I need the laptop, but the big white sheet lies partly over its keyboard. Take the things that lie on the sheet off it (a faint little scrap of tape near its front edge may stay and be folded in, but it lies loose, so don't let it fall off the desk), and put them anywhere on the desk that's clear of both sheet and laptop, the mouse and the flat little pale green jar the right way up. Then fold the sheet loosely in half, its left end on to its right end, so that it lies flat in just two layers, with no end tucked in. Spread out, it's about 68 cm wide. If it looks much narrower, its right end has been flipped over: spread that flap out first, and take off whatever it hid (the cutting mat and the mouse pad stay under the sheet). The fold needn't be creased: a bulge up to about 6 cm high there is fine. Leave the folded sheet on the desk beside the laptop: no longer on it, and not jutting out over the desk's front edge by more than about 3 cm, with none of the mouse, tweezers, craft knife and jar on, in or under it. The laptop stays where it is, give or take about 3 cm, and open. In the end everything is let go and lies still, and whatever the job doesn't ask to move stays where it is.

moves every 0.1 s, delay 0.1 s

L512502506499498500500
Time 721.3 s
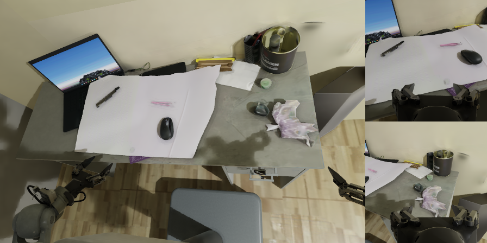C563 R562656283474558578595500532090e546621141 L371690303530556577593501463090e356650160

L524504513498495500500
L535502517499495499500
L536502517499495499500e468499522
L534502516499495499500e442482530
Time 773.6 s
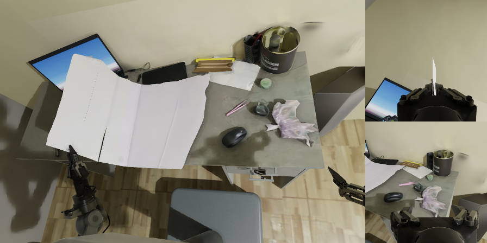C563 R562656283474558578595500532090e546621141 L358657312491448585595469491009e375663163

L529482500503500517492
L518489500501500510492
L519490499501500510492
L529490499502500515492
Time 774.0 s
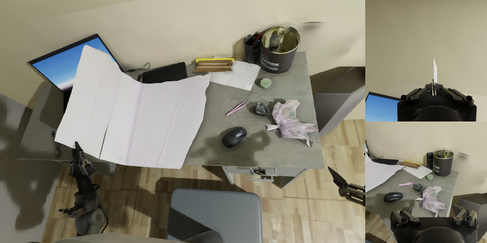C563 R562656283474558578595500532090e546621141 L369652312503446584599490490009e380664163

L521491499502500510492e497497498
L521492499502499509492e492496497
L533495497501501514492
L525496497501501510492
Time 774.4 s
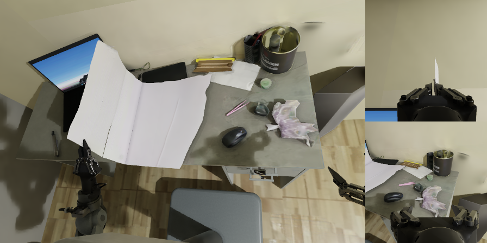C563 R562656283474558578595500532090e546621141 L380649312514445583599509490009e381664162

L523497498501500510492
L531498498501500514492e505498497
L524497498502500511492e497497497
L526500496502500510492
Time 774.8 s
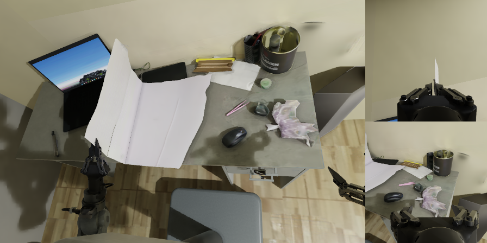C563 R562656283474558578595500532090e546621141 L391648311523447582596526490009e383664161

L532503496502500513492
L527502496502501510492e476493498
L529506496501501511492
L533509496501500513492
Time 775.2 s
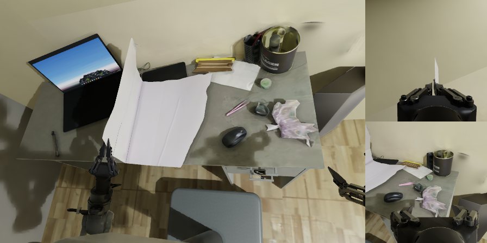C563 R562656283474558578595500532090e546621141 L403649310533451580589545490009e379662161

L526507497501500510492e498497498
L525508497501500510492e489497499
L532513496501500513492
L528512497501500511492
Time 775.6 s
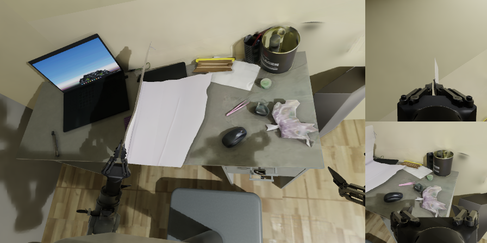C563 R562656283474558578595500532090e546621141 L415654309542456580579561492009e381662160

L525513498501500510492e492499501
L527517497501499512492e483499502
L529519496500501511492
L527521496500500511492
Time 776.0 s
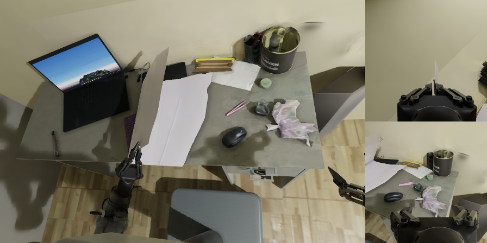C563 R562656283474558578595500532090e546621141 L426660307549463579567574493009e380662161

L525523497501499513492e487502505
L523521498501500511492e474502508
L524523496501502511492
L524526497501500512492
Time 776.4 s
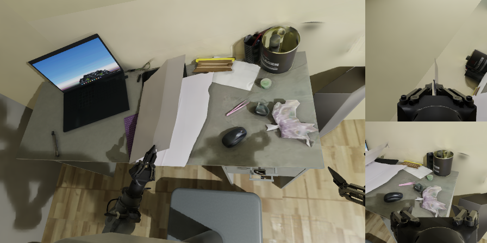C563 R562656283474558578595500532090e546621141 L436669306555471578552585495009e376663163

L520525498501499511492e485504509
L518526498501500511492e482505511
L520531497501501513492
L518528498500500511492
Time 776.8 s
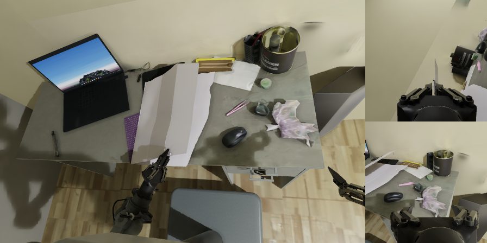C563 R562656283474558578595500532090e546621141 L444680306560480578535594497009e373665165

L515529499500500511492
L514532499501500512492
L512532499501500511492
L507518499500500506492
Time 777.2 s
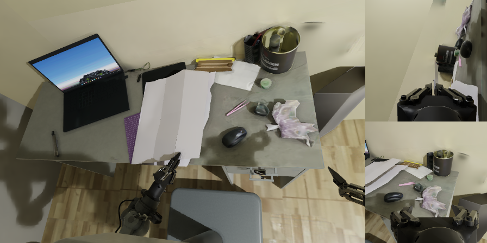C563 R562656283474558578595500532090e546621141 L449692305562489578519598498009e374667167

L504515500500500505492
L504517500500500506492
L504518500500499505492
L503515500500499504492e508502500
